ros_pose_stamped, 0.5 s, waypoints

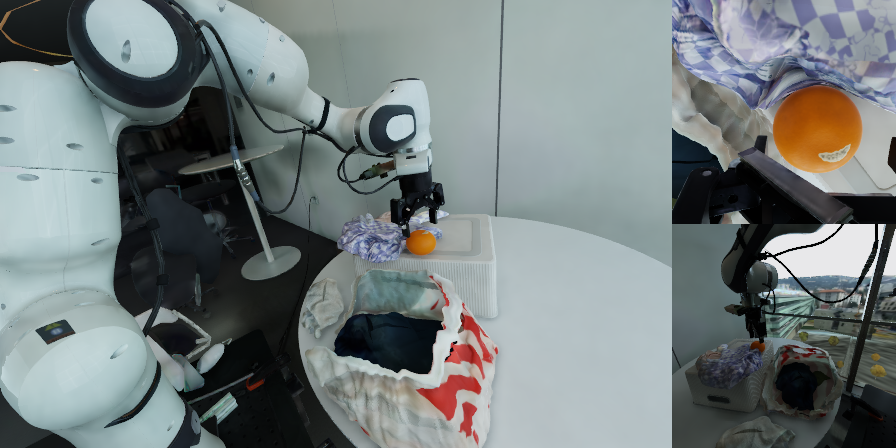R 636 99 224, 0 0 -100, 100 0 0, 88. Camera 205 -387 557, 36 84 -40, 86 -46 -20
pose: {position: {x: 0.6360, y: 0.0987, z: 0.2238}, orientation: {x: 0.707, y: 0.707, z: 0.001, w: 0.002}}
gripper: {position: 0.0880}

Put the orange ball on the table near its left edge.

pose: {position: {x: 0.6360, y: 0.0979, z: 0.1801}, orientation: {x: 0.706, y: 0.708, z: 0.000, w: 0.002}}
gripper: {position: 0.0873}
